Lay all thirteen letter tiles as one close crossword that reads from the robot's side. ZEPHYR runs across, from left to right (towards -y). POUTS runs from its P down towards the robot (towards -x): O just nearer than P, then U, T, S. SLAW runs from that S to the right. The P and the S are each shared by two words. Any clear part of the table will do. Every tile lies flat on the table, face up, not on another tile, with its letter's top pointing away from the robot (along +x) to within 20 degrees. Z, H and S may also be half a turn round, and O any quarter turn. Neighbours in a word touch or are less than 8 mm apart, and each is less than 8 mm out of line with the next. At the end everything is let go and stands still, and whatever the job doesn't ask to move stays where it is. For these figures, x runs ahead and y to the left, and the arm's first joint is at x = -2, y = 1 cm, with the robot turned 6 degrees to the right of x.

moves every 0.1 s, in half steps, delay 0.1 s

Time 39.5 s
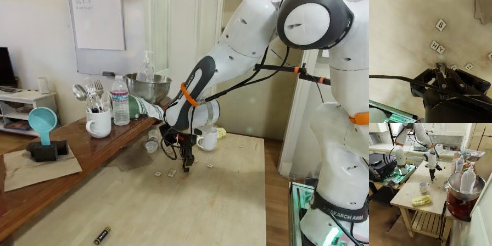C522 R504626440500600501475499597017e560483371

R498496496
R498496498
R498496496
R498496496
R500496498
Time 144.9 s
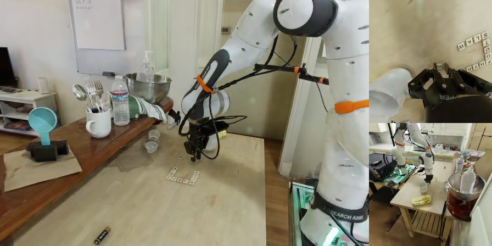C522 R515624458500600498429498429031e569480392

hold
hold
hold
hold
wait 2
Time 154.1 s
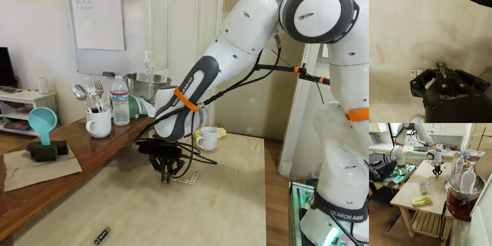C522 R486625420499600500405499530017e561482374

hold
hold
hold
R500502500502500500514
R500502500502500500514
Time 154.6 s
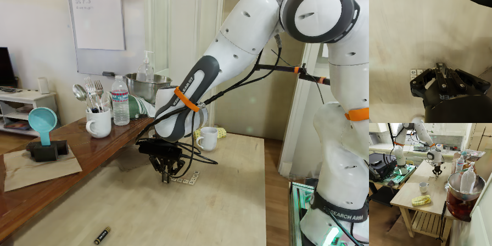C522 R486625420499600500405499530017e561482374

R500492500502500500514
R500482500
R503470518
R510464536
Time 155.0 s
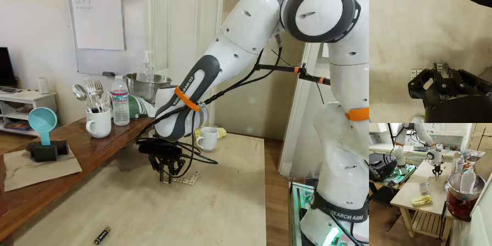C522 R485624420498600500404498530031e562482374

R524466579500504498500
R536470614500504496500
R544480650500504496500
R545486672500504496500
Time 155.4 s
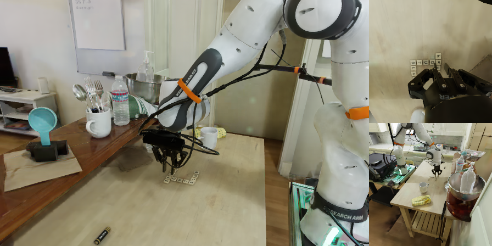C522 R490620433498600500405498533031e564481378

R539496672
R533506666500504496500
R517524629
R505538596500504496500
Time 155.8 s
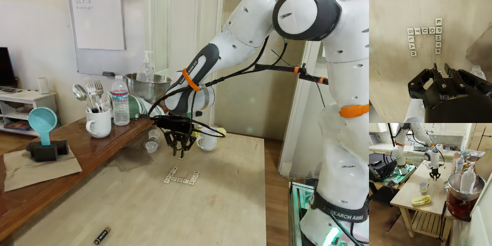C522 R498617457497600500407497536031e564482385

R493542552
R487542525
R486538509
R488530505
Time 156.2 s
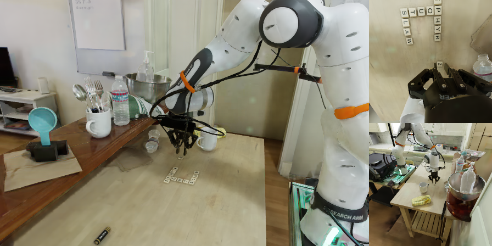C522 R499621462498600500407498537031e560485388

R490524509
R493520510
R493518510
R495518510
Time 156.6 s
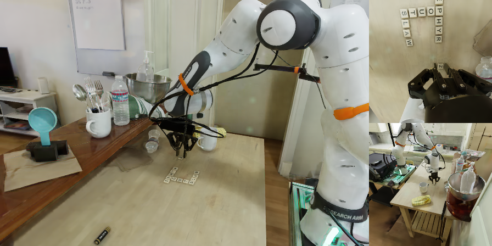C522 R499622461499600500407499537031e559486388

R495518510
R495516510
R495516512
R495516512
R493514512
R493510510
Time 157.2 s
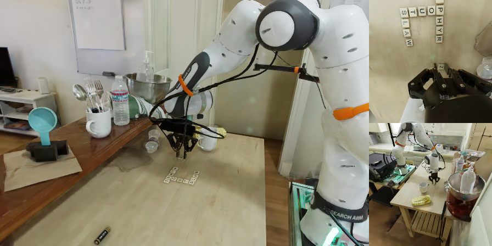C522 R499624462499600499407499537031e558487389

R492506508
R494500504
R496498502
hold
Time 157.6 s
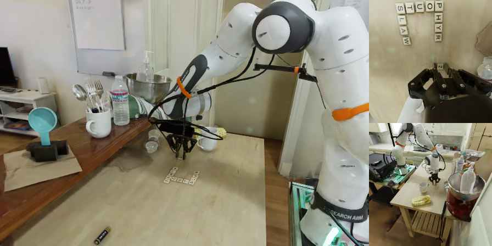C522 R498625463499600500407499536031e557488389

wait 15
R500502498
R500506500
R500508500
R500510500
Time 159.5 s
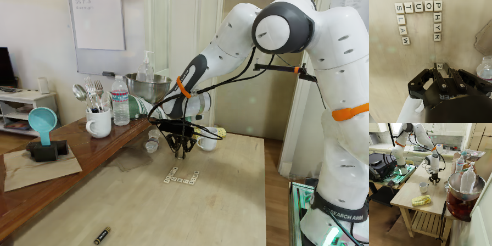C522 R498625463499600500407499537031e557488389

R500510500
R498510502
R498510502
R498508502
R500508502
R500508502
R500508504
R500506504
R500504504
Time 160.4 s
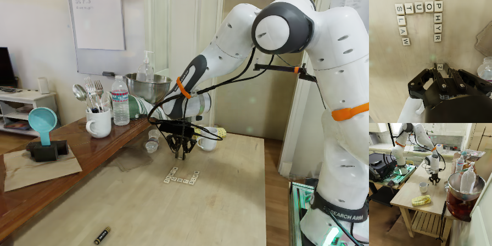C522 R499626462499600500407499537031e557488389

hold
R498498502502500500479
R496498502502500500479
R498498502502500500483
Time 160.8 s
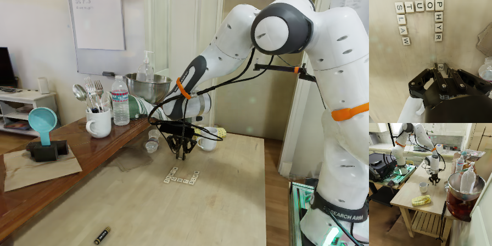C522 R499626463499600500407499536017e557488389

R498498502500500500493
R498498500500500500493
R498498500500500500493
R498492500
R498484500
R498478500
R500474500
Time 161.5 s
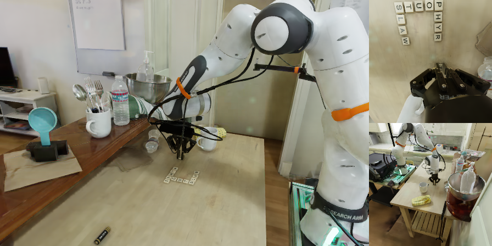C522 R498626463499600500407499536017e557488389

R499466486
R498460472
R490458432
R486462397498500496490
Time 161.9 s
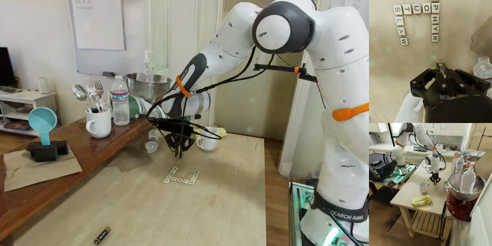C522 R495623462497600501406497535017e558487387

R482468357498498494490
R479474335
R478480327500498496490
R481484331
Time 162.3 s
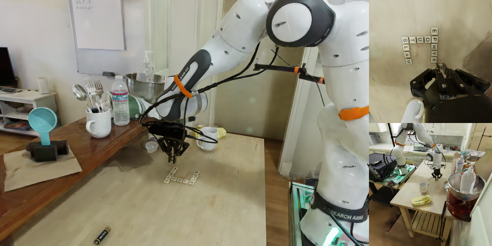C522 R488620440499600500405499532017e560483380

R486490347500498498490
R488494362
R495502400500500500490
R502510432
